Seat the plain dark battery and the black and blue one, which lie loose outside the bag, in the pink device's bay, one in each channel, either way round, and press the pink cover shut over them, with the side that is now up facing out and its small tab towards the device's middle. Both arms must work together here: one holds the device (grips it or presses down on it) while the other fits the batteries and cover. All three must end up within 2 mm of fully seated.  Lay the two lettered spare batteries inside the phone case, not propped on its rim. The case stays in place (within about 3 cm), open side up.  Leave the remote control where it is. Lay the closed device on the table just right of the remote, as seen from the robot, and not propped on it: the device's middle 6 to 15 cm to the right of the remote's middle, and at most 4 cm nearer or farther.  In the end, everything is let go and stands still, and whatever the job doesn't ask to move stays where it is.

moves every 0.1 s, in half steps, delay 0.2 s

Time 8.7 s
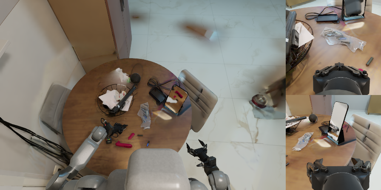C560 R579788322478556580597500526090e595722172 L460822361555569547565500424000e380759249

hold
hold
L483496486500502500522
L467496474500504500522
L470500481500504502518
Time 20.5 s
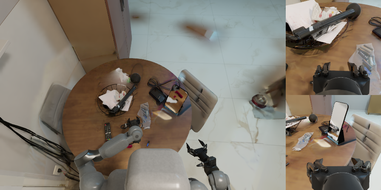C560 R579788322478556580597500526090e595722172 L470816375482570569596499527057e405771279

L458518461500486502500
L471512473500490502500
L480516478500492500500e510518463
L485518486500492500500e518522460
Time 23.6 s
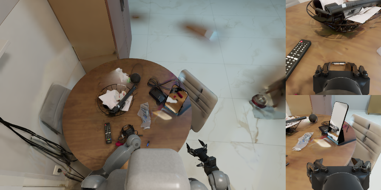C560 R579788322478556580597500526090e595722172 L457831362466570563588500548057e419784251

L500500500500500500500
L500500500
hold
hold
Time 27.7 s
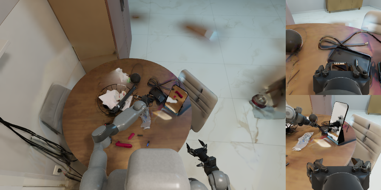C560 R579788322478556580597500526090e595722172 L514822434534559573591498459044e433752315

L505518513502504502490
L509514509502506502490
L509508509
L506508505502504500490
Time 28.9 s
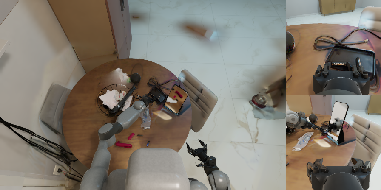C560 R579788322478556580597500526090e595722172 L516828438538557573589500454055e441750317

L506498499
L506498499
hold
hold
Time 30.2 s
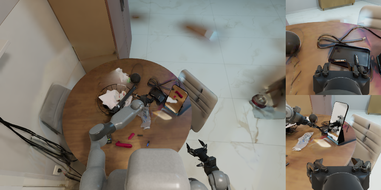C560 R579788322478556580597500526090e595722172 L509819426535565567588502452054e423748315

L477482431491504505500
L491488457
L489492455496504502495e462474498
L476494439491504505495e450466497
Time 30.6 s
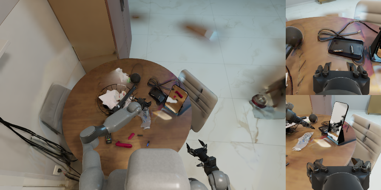C560 R579788322478556580597500526090e595722172 L505816416535569563587502450051e413746312

L467490436493504507500
L488492459496504504500
L489498453494504503500e470472499
L476498439491504505500e458462496
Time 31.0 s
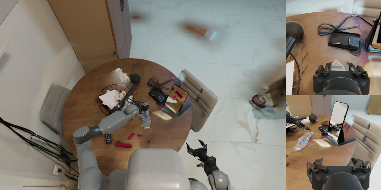C560 R579788322478556580597500526090e595722172 L500815404533574559586502448046e404741310

L467494434493506507500
L485498456496504504500
L487500454496502502492
L476502439492504503492e464462494
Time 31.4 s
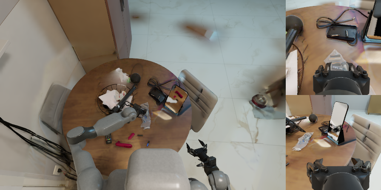C560 R579788322478556580597500526090e595722172 L495814395532577555584503446045e397736309

L469502428489504505495e460452494
L480496462497504506500
L485502456496504504500
L474504439491504505500e473468491
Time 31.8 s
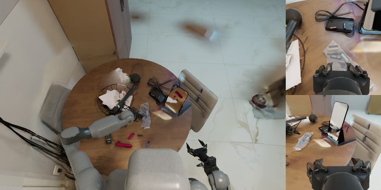C560 R579788322478556580597500526090e595722172 L491814385531580551583503445039e392731307

L467504430491504507500e467458488
L482500458496504504500
L483504456494502503500
L474506441491502505500e477468490
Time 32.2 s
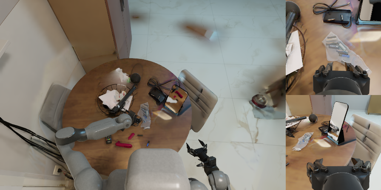C560 R579788322478556580597500526090e595722172 L485815374529584545582503443039e386725305

L469508428491504505500e473460487
L480502458496504504500
L481506456494504503500
L474508441491504505500e481470490
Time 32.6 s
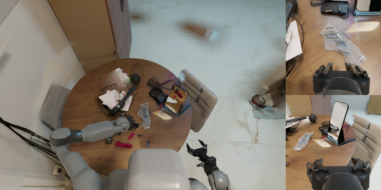C560 R579788322478556580597500526090e595722172 L481816365527587541581503441039e383720303

L467514428489504505500e479464488
L482506458494502503500
L481512456494502503500
L476516445494504503500
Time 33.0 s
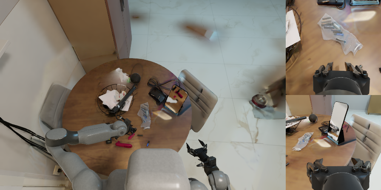C560 R579788322478556580597500526090e595722172 L476817354525590536580502440039e380716301

L472520439491504505500e488470495
L483516452492502503500e499464506
L487514468496502504500
L491520473496502504500
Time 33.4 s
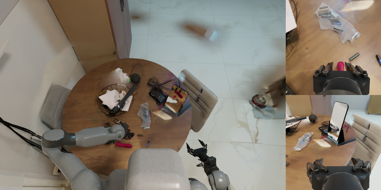C560 R579788322478556580597500526090e595722172 L471820345524592531579501438039e378713299

L493520475
L492518479496502502500e510476515
L492516481e512468519
L491510489
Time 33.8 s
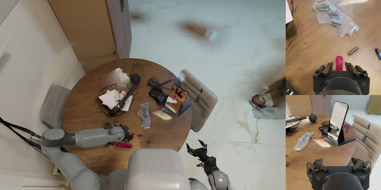C560 R579788322478556580597500526090e595722172 L470824341523593529578500437039e378710301

L493512489498500502500
L497510490496502502500e511484513
L495510487e512478517
L493508493
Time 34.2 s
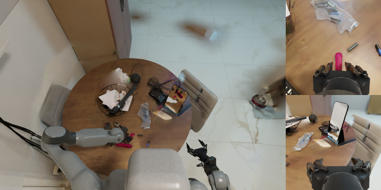C560 R579788322478556580597500526090e595722172 L469826339522594527577500436039e380707303

L495508491
L499504494
L501504494e507490507
L501502494e507490507
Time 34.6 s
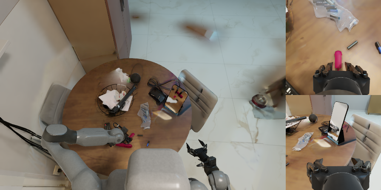C560 R579788322478556580597500526090e595722172 L468826339522594527577500436039e381705304

hold
hold
hold
hold
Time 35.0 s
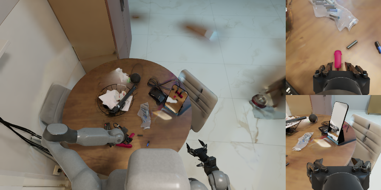C560 R579788322478556580597500526090e595722172 L468827338522594527577500436039e382704305

hold
hold
L498504504
L497508506
L495508508500502500500
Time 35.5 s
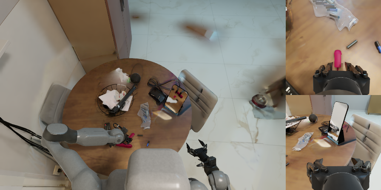C560 R579788322478556580597500526090e595722172 L468827338522594526577500436039e382704305

L496512504e513488513
L496514504e516486518
L496512504
L496512504
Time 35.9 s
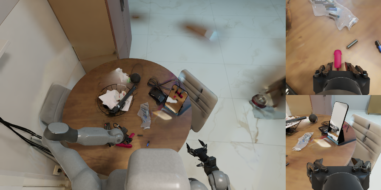C560 R579788322478556580597500526090e595722172 L468829338523594526576499435039e383703306

L498512504
L498512502
L498510502
L498510500e513494511
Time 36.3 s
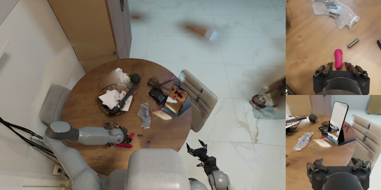C560 R579788322478556580597500526090e595722172 L468831339523594526576500435039e384703308

L500500500
L500500500500500500500
hold
hold
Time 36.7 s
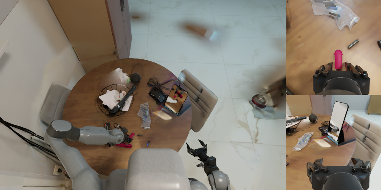C560 R579788322478556580597500526090e595722172 L468831339523594527576500436039e385702309

L500502500500500500472
L500502500500500500472
L500502500500500500481
L500502500500500500490
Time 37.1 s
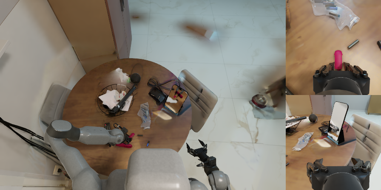C560 R579788322478556580597500526090e595722172 L469831339523594527576499436021e385702309

L500500500500500500490
L500500500500500500490
L500496500500508500490
L500490500500514502490
L495482506500522502490
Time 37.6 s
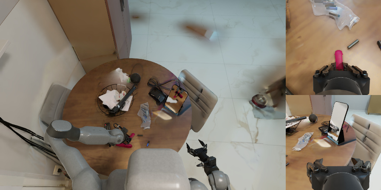C560 R579788322478556580597500526090e595722172 L469831338524594526575499433021e385701309

L499476508500530500490
L493480513500530502490
L492486517502528502490e519458512
L494502515502530500490e526466519
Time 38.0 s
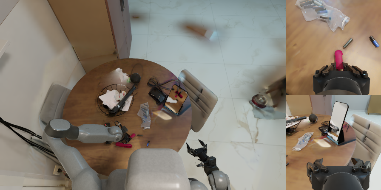C560 R579788322478556580597500526090e595722172 L469827339529594519558498418021e387695310

L493516513502530500490
L491522509502526502490
L495520508502526500490
L496512504500514500514
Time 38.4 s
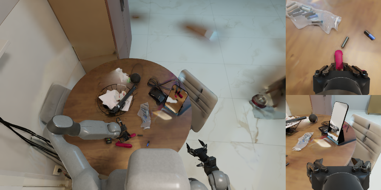C560 R579788322478556580597500526090e595722172 L469829340533593513538499408021e390692312

L493504505500502502511
L500500502500500500508
hold
hold
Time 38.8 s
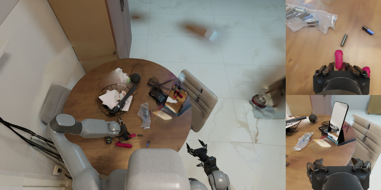C560 R579788322478556580597500526090e595722172 L469831341533594512535499406031e392691313

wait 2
L498482502
L498464500
L502472500
L504490496
L502498496
